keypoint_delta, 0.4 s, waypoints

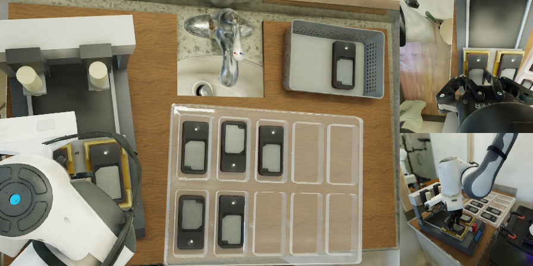R -80 770 -38, 0 100 0, 99 0 13, 54. Camera 868, 23 97 7, 97 -23 0

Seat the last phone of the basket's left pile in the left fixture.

R499505501540499503461499493
